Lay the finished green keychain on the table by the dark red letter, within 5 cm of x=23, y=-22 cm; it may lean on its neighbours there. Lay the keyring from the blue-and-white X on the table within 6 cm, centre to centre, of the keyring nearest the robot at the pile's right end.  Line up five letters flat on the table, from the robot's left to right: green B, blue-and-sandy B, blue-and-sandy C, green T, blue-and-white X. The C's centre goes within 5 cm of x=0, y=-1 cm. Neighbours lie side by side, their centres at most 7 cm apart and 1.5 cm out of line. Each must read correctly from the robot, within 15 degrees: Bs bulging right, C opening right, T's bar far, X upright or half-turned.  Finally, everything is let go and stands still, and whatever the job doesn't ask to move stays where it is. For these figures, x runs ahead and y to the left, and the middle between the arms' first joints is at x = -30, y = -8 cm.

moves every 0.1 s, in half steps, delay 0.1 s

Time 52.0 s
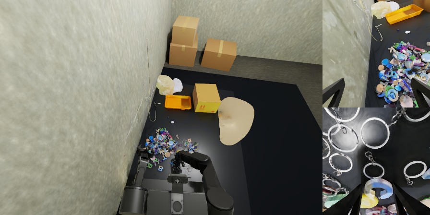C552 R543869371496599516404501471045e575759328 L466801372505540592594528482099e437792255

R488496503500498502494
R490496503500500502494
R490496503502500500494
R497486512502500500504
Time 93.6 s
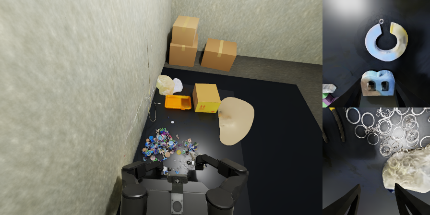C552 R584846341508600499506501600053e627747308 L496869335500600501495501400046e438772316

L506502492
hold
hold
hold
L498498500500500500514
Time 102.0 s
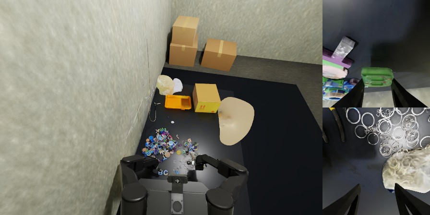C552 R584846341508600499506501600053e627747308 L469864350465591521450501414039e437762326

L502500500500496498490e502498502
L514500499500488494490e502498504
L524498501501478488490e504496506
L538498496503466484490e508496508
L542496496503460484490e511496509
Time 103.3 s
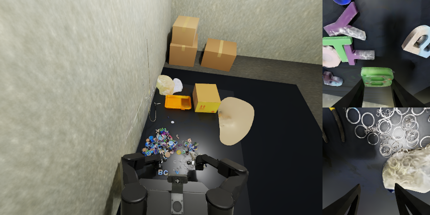C552 R584846341508600499506501600053e627747308 L481860345477597492537501407039e439759329

L520498491e512502503
L520500495
L518502495
L518502495
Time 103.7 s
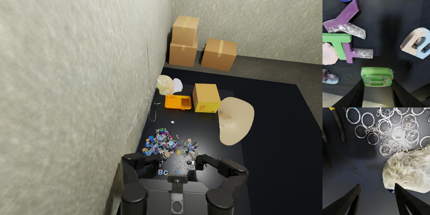C552 R584846341508600499506501600053e627747308 L481860345476597490539501408039e439759330

L518502495
L516502497
L506502498
hold
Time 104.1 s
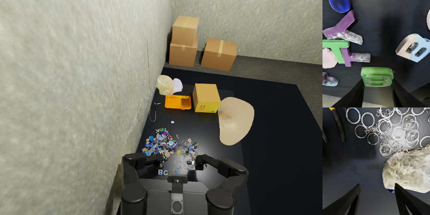C552 R584846341508600499506501600053e627747308 L483860344477597491538500408039e441759330

hold
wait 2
L500500496500488502490
L500500492498476502490
L501502484496468502490
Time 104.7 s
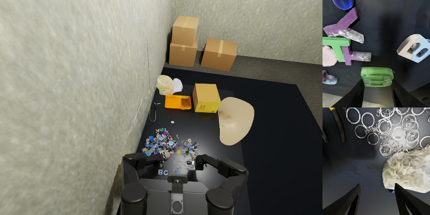C552 R584846341508600499506501600053e627747308 L483859345476597489545501411039e441759329

L503504478496462504490
L502508470494460502490
L506508470494462500490
L507504476494462502490
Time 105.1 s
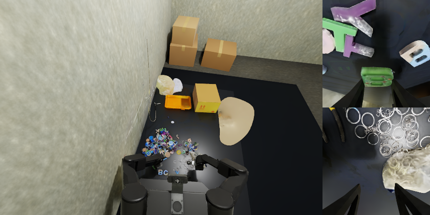C552 R584846341508600499506501600053e627747308 L482859343477596482566502425039e440761327

L507504476492460502490
L511504475492460500490
L511506473494462500490e499512490
L509506475494462500490e499510490
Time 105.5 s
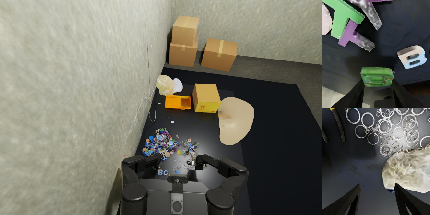C552 R584846341508600499506501600053e627747308 L483859340482594472585501447039e439764325

L503504482494464502490
L507504476492460498490
L509506473494460498490
L505520474492460498490
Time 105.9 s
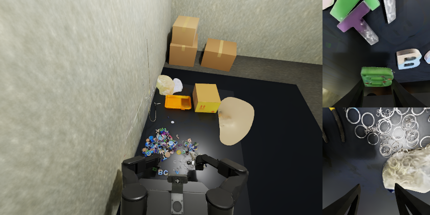C552 R584846341508600499506501600053e627747308 L483859337490593464597502476039e439766322

L505530478492464498490
L501528484494476500490
L499526486496488500490
L499524490498492500490
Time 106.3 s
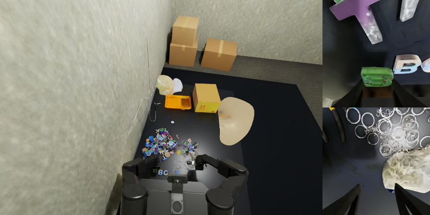C552 R584846341508600499506501600053e627747308 L484862335497592461600500492039e439769319

L499526488498494500490e514508497
L501520486e512506499
L495518490
L498518498
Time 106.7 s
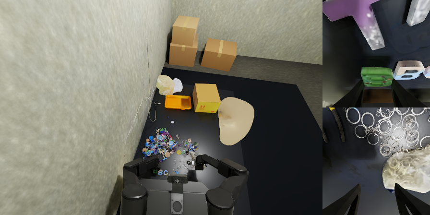C552 R584846341508600499506501600053e627747308 L484865335499592460600499495039e441770319

L498522496
L500520494
L497514490
L497510488
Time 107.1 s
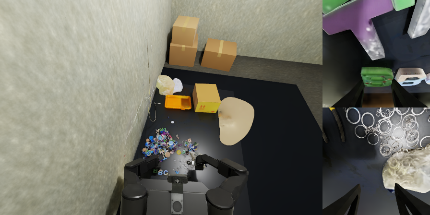C552 R584846341508600499506501600053e627747308 L484867336499592461600499495039e442771319

L497508488
L497508488
L497508488
L499508490
L500504494
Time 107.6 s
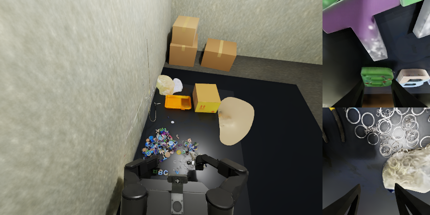C552 R584846341508600499506501600053e627747308 L484868335498592460600500495039e443771319

hold
hold
hold
L498498500500500500514
L494496500500498502509
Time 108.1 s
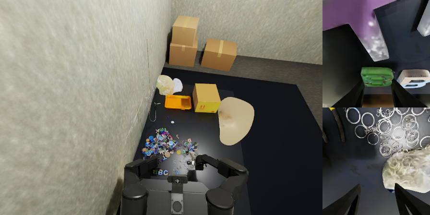C552 R584846341508600499506501600053e627747308 L484869334498592460600500495040e443771319

L494484508500498502506
L493472516502500500500
L497458524506506500500
L490452529506508500500
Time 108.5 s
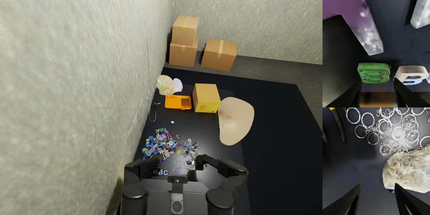C552 R584846341508600499506501600053e627747308 L485867333498591459600500495047e442771319

L486460541510524499506
L488472541512536501506
L490484537510538501500
L492490534510538499500
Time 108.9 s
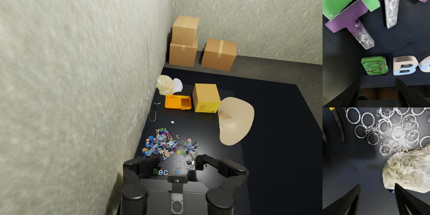C552 R584846341508600499506501600053e627747308 L485862338493593464597499478052e441767322

L490492539510538501500
L490492539510538501500
L494492540510538499500
L498492540510538497500
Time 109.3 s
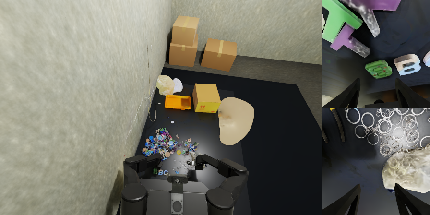C552 R584846341508600499506501600053e627747308 L485861341485595472587499451052e442764326

L498494540510538497500
L498492540510538499500
L498492542510538499500
L500492542508538496500
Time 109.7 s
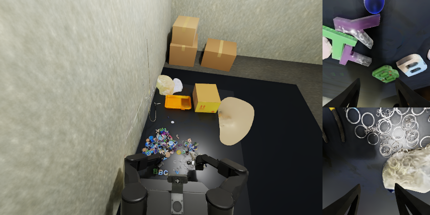C552 R584846341508600499506501600053e627747308 L486862345482596481570499429052e444761329

L498494542508538496500
L494494544508538498500
L496492542508538498500
L498492544508536496500
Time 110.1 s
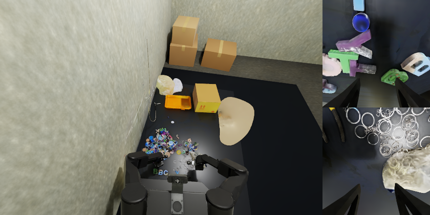C552 R584846341508600499506501600053e627747308 L487862350483598488547498412052e446758332

L498492542508536496500
L496492544508538498500
L498492542506538496500
L498490544506538496500
